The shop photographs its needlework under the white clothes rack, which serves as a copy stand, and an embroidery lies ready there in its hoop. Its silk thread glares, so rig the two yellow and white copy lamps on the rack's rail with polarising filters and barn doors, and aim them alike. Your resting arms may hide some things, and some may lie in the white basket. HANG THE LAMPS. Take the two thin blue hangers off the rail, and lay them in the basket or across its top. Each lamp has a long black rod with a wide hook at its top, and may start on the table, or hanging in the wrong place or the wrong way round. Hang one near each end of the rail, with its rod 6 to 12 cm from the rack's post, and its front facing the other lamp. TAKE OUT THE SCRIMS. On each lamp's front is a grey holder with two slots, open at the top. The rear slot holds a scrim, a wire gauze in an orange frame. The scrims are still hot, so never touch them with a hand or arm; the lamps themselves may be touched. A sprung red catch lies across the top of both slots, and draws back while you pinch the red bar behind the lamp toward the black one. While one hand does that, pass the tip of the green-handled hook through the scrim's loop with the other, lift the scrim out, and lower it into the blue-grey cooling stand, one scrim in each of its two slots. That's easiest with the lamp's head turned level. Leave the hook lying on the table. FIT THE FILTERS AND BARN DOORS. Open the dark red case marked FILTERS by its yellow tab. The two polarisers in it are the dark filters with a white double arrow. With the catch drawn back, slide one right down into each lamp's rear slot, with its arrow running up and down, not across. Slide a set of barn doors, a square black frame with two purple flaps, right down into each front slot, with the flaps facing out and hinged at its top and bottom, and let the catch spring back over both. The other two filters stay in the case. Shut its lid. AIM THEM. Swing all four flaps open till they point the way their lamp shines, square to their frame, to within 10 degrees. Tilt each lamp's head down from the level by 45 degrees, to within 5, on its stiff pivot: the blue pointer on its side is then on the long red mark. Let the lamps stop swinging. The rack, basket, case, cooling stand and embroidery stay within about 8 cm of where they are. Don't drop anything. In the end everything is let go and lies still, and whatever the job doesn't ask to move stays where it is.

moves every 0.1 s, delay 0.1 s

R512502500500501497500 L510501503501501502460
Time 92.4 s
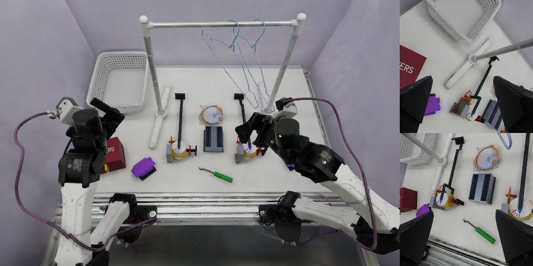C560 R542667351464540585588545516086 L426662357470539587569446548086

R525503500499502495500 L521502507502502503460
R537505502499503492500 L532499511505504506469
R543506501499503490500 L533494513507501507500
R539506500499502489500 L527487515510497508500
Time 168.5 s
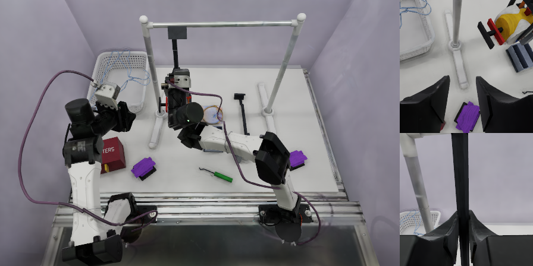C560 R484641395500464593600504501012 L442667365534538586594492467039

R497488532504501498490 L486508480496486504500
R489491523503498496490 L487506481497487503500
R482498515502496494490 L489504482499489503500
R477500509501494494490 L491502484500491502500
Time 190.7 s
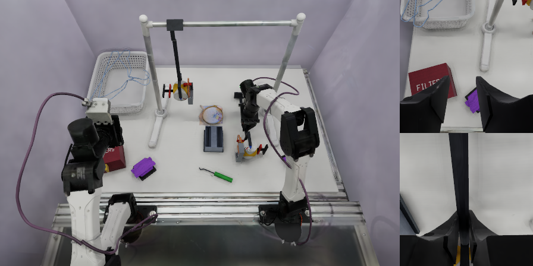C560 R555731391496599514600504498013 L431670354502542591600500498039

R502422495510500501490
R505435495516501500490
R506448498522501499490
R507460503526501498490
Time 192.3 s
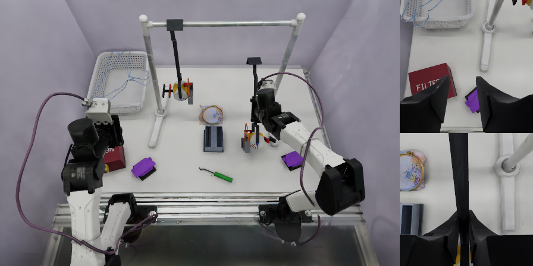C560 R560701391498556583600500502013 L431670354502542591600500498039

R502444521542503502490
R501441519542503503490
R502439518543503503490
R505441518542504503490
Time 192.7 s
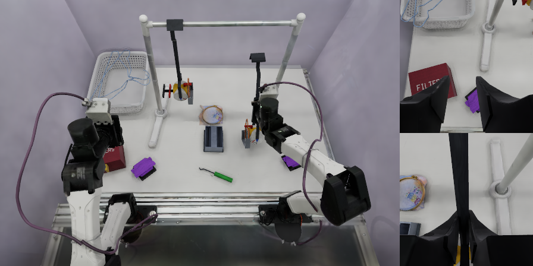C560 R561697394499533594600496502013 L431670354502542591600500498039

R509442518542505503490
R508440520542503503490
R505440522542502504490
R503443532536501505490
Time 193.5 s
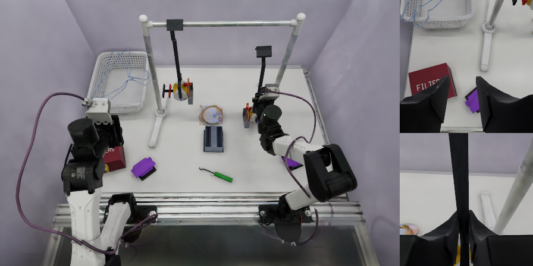C560 R564689410502495600600495498013 L431670354502542591600500498039

R496455541516498505490
R497463542513498504490
R498462544513498504490
R499460542513499504490
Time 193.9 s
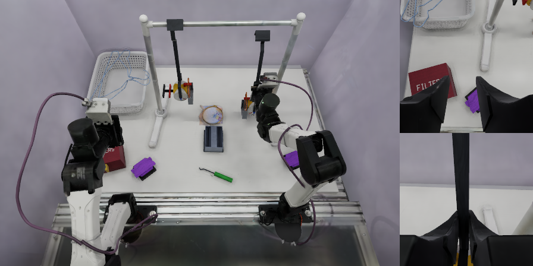C560 R563687423500493600600496500013 L431670354502542591600500498039

R502447539513500504490
R501439533511500503490
R497420519511499503490
R493406506512499504490
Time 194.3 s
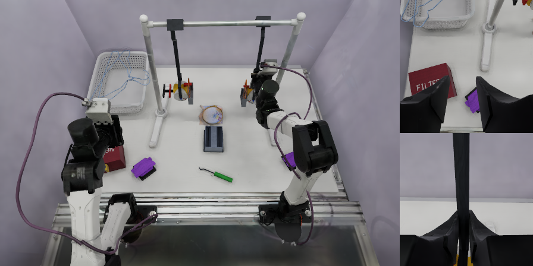C560 R564677435501488599600497499013 L431670354502542591600500498039

R493426497509499503490
R497424489508499503490
R498417484509499503490
R498424485510500503490
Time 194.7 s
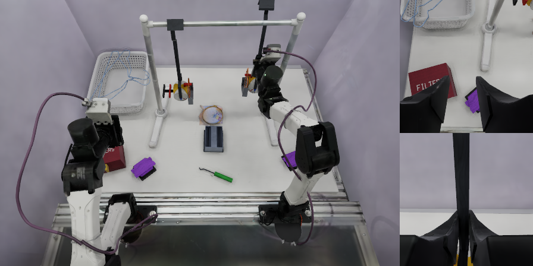C560 R563667436501491600600497499013 L431670354502542591600500498039

R499434483511500503490
R499450481511500503490
R499463482509500502490
R499467482509500502490
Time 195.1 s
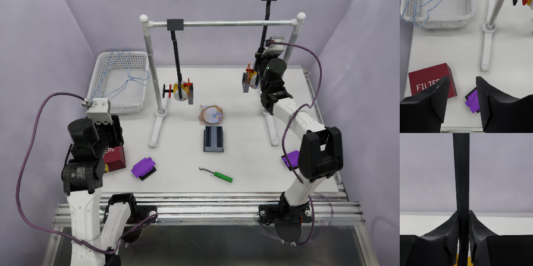C560 R562659434500489599600498500013 L431670354502542591600500498039

R499470481509500502490
R499472480509501502490
R500472482509501502490
R500470485510501503490
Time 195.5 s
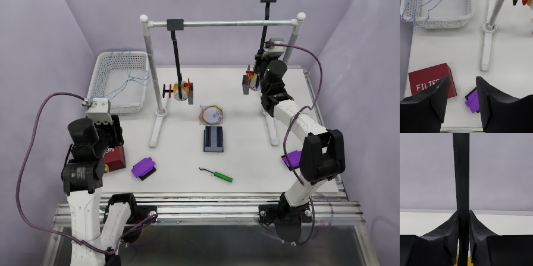C560 R562660431499491600600497501013 L431670354502542591600500498039

R501467488510501503490
R501466489511501503490
R501465489511501503490
R501465489511501503490
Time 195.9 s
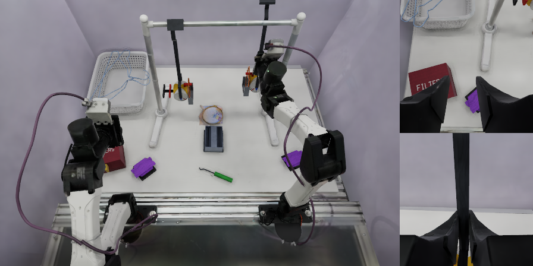C560 R562661431499491600600497501013 L431670354502542591600500498039

R501466490510501503490
R501472493509501503490
R501483497506501502490
R500494501503501501490
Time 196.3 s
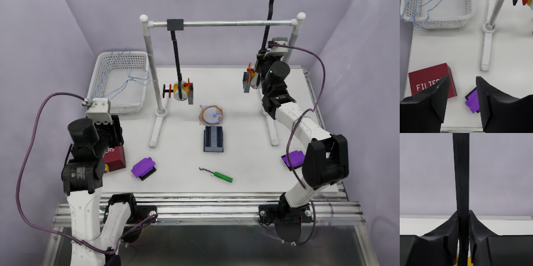C560 R562652428500482598600499499013 L431670354502542591600500498039

R500502502
R499504502
R499506503
R499506503
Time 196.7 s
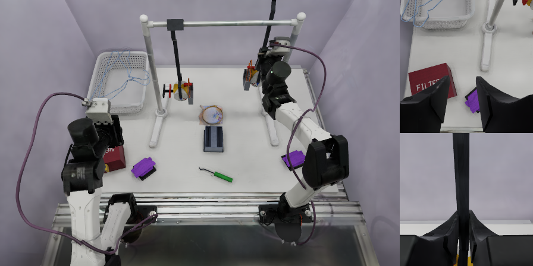C560 R562651428501481598600500499013 L431670354502542591600500498039

R499506503
R499506502
R499506503
R499506502
R499506502
R497504495504498499490
R496502488510496499490
R496503480515496499490
R497497474518496500490
R497483476518496501490
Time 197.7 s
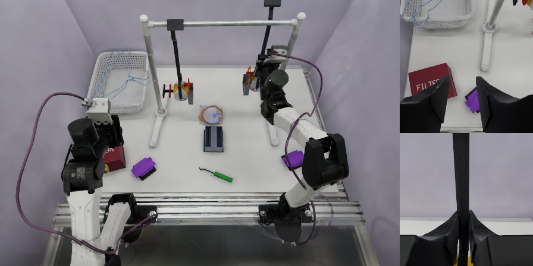C560 R562660425500478597600498500013 L431670354502542591600500498039

R500475476516497502490
R501472477514498502490
R502477477511499502490
R501480481509499502490
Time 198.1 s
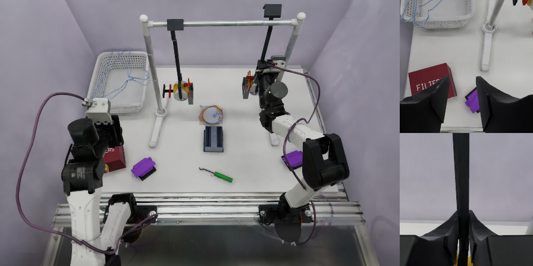C560 R562660421499470595600498500013 L431670354502542591600500498039

R501484484506499501490
R502487486505500501490
R502490485504500501490
R502491485503500501490
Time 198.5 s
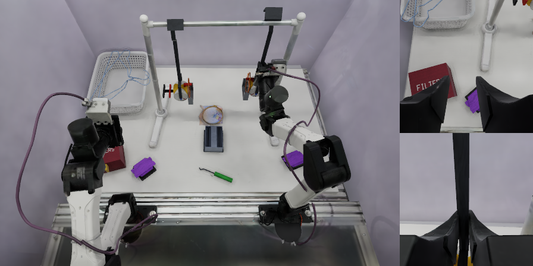C560 R562660419498468595600498501013 L431670354502542591600500498039

R502492485503499501490
R503490487503500501490
R503489489504500501490
R502487491504500501490
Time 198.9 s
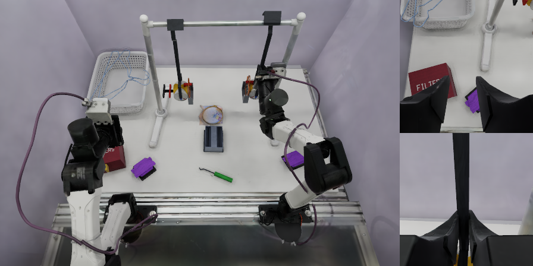C560 R561662418498469595600497501013 L431670354502542591600500498039

R502486491504500501490
R502486492504500501490
R502487492504500501490
R502487492503500501490
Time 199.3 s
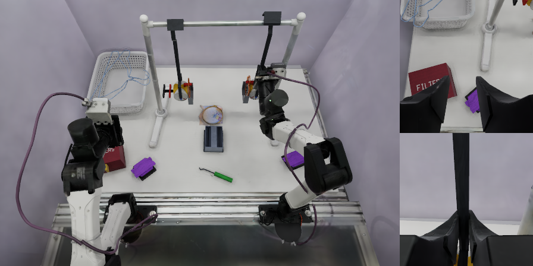C560 R562661417498468595600497501013 L431670354502542591600500498039

R501490494
R501495497
R500501501
R500505502
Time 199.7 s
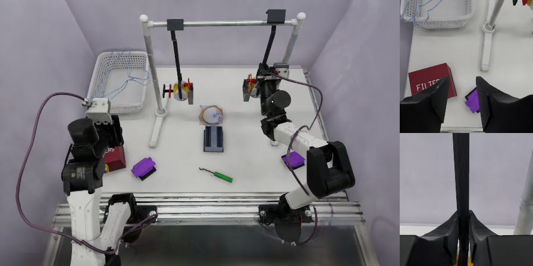C560 R562657415498465594600498501013 L431670354502542591600500498039

R500505502
R500505502
R500505502
R500505502
R500504502
R500504502
R500504502
R501510506
R501515510
R501519512
R502518512500500499490
R503512509
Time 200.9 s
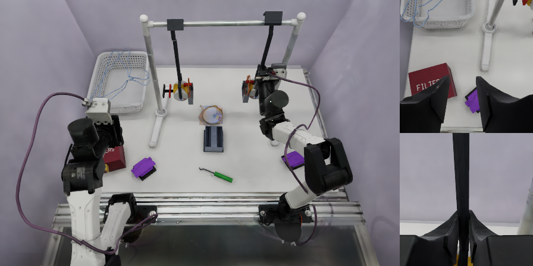C560 R561663417498468595600497501013 L431670354502542591600500498039

R503504506
R502504503
R499507501502499500490
R497509500502499501490
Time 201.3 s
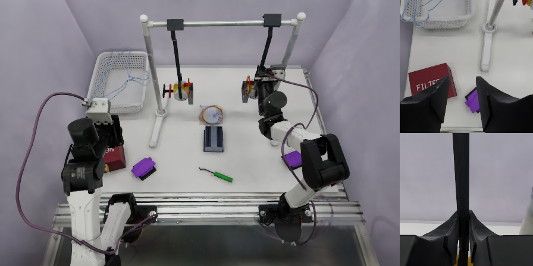C560 R562664418499466594600498501013 L431670354502542591600500498039

R497510499
R499509500
R499507501
R498505502
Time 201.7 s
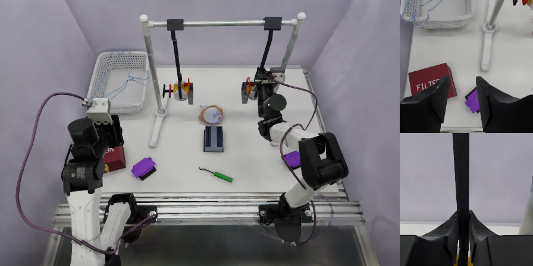C560 R562665418499464593600498501013 L431670354502542591600500498039

R498505502
R498505502
R498505502
R498505502
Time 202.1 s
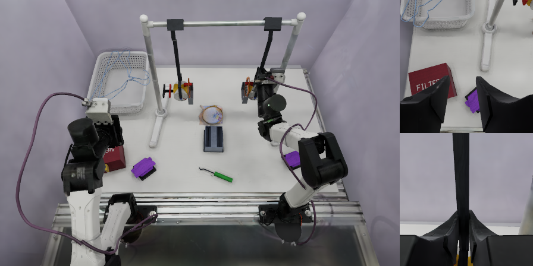C560 R562665418499464593600499501013 L431670354502542591600500498039

R498505501
R499505501
R499505501
R499505501
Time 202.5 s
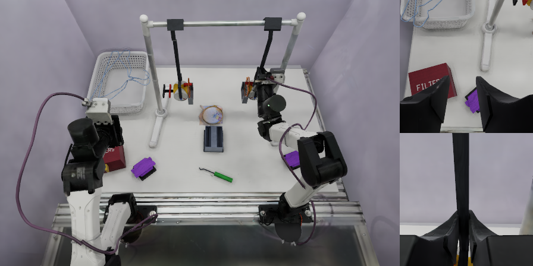C560 R562665418499463593600499501013 L431670354502542591600500498039

R499505501
R499505501
R499505501
R499504501
R499504501
R499504501499500499531 L506503507503501500500
R499504501499500499531 L512505515506500499500
R498504493500499500528 L519513524508500499500
R498500483 L521517530509498499500
R497495475503499502500 L519516534511495498500
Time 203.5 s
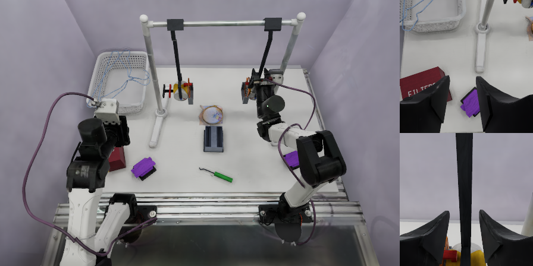C560 R561670418498467594600497502042 L439675358508541591600500491039

R500488468505500503500 L518512537514493498500
R504481463508501504500 L518509539515492497500
R507481460509502504500 L519508539516492497500
R506486461507499502510 L520507539517493497500
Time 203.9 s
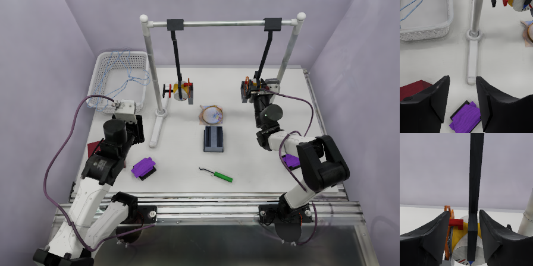C560 R559676409496470595600497504042 L447684367508535593600502491039

R503490461505497500510 L520506539518494497500
R501493462503495498507 L521505538518495497500
R500488472504496499500 L513497528516495496500
R496493475501493498500 L514495527516495496500
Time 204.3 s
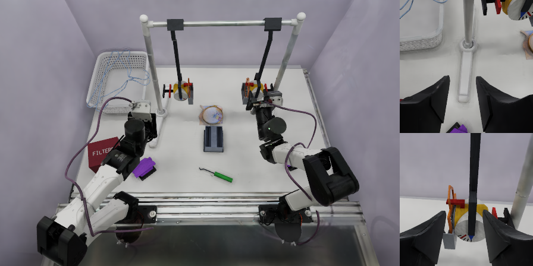C560 R559678398493472596600497507052 L455692377506529596600504492039

R493499476497491496500 L516495528517496496500
R490507472493488495500 L522504533516497497500
R491502477495489497500 L517506524512498498500
R489506477494488495500 L514497527514497497500
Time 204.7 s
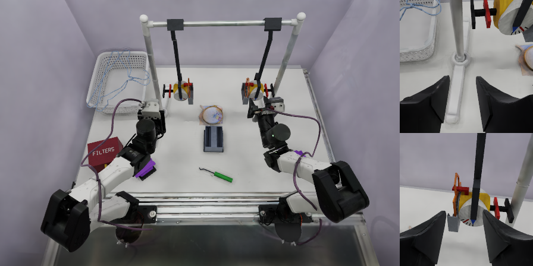C560 R558680391485477596599493514052 L462698385506521598600503493039

R488514476492487493500 L513486532517497496500
R488519472490486491500 L516486538517497496500
R487518466489484491500 L510490536512498497500
R485521462488483490500 L504482533510499496500
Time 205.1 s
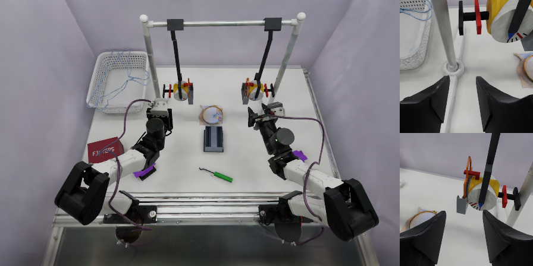C560 R556684384474487596596489525052 L466703394504515599600504495039

R487520469489485491500 L500472525510499495500
R486526467487484490500 L498474517509499495500
R486530467485484489500 L499483509506500497500
R488527470487486490500 L500489505504501498500
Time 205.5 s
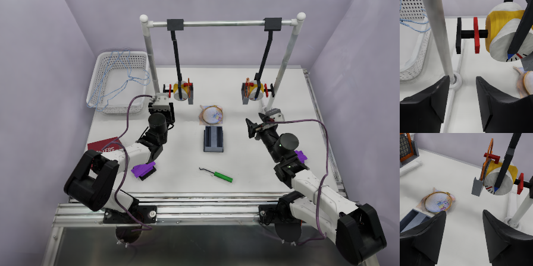C560 R553690374460500592591486539052 L466698399503509600600500497039

R487522465488484490500 L500490505503501499500
R486521463487483489500 L500491505503501499500
R486524458486481489500 L500491505503500499500
R485523456485480489500 L500491504503500499500
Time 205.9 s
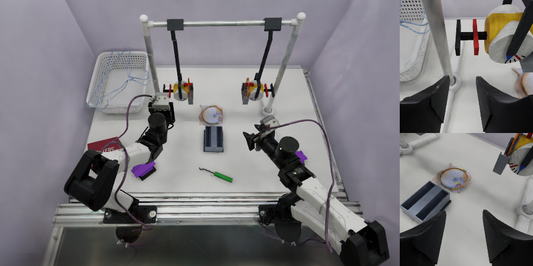C560 R549698364448517584583485554052 L466698399503508600600500497039

R488516466489484491500 L500493503
R488514466489484491500 L500495501
R488510465490484492500 L499498501
R489502470493486494500
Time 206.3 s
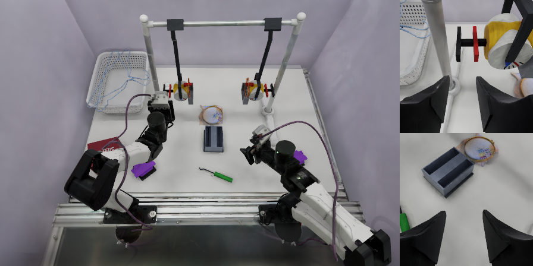C560 R546708353440536571572487568052 L466696400504506600600499496039

R489501468493485495500
R489504467492484494500
R490500472493486496500
R489502470492486495500
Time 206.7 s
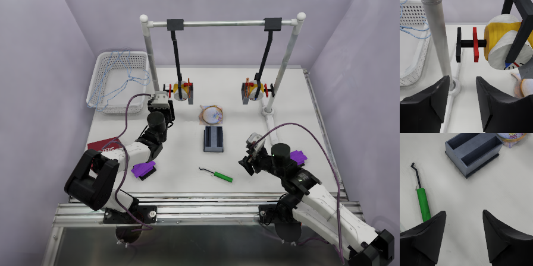C560 R544715343434549557561491579052 L466696400504506600600499496039

R488505469490487495500
R488502473492488497500
R489505475491489497500
R491506479492491498500
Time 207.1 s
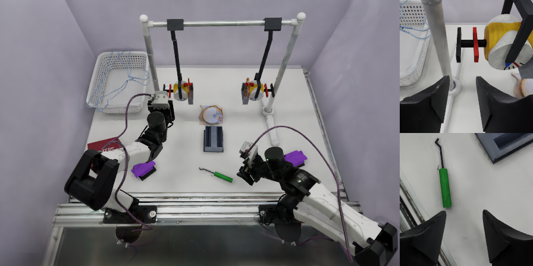C560 R542720334432559543551495586052 L466696400504506600600499496039

R489506480493491498500
R489505482494492499500
R491503486495494500500
R491502494497497502500
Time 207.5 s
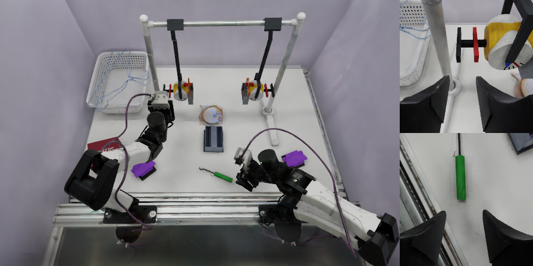C560 R539724329432566533543499590052 L466696400504506600600499496039

R491502500499499503500
R490502503500500504500
R489500506502500505500
R487497508503500506500
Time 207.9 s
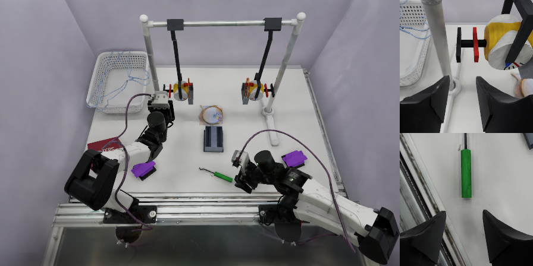C560 R539728328434569530542501591052 L466696400504506600600499496039

R487495509504500507500
R487495509504500506500
R489493508504500506500
R490491507504500506500
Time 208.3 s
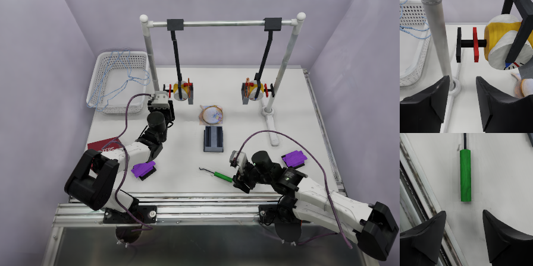C560 R538731329434569529542501591052 L466696400504506600600499496039

R491490506504501506500
R493491505503501505500
R493491505503501505500
R494491505503501505500
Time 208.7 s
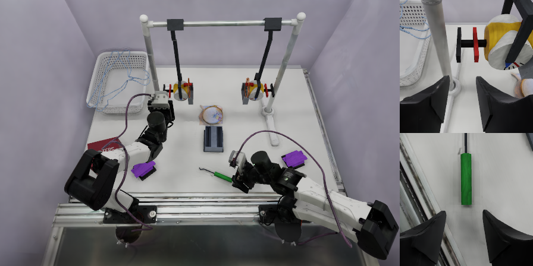C560 R537730329432567530541501591052 L466696400504506600600499496039

R495492505503501504500
R497494504502501503500
R498496502
hold
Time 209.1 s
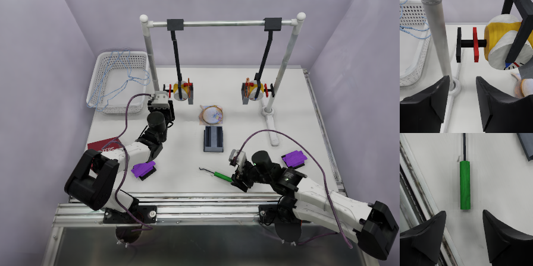C560 R535728330430564532542500591052 L466696400504506600600499496039

hold
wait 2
L502502503
L503503506498500501500
L503504507
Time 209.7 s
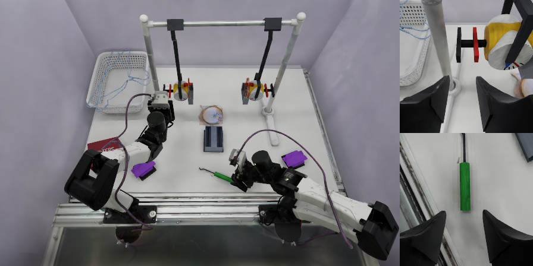C560 R535728330430564532542501591052 L466696401504506600600499496039

L503502508
L502503507
L502502507499500500500
L503502508
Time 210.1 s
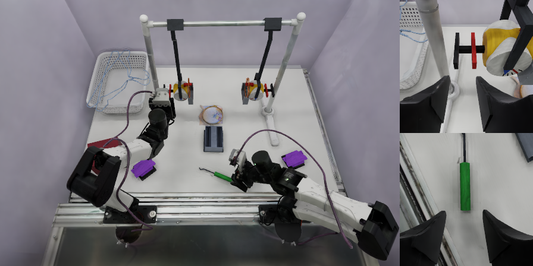C560 R535728330430564532542501591052 L467695403503506600600499497039

L503503505
L503503503
L502503501
L501503501
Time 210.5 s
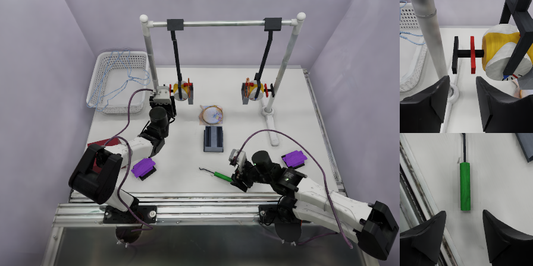C560 R535728330430564532542501591052 L468694405503506600600499497039

L502503501
L501503500
L501504500
L500503500
L500502500
hold
